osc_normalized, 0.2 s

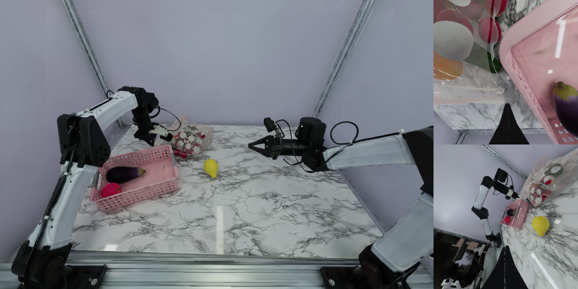R 343 -130 201, 16 98 -10, 46 -17 -87, 0. L 487 297 80, 4 0 -100, -99 15 -4, 0. Camera -90 2 574, 76 -1 -65, 0 -100 2

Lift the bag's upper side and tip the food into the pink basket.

[0.000, 0.000, 0.000, 0.000, 0.000, 0.000, 1.00, -0.019, 0.005, 0.004, 0.010, 0.007, -0.064, 1.00]
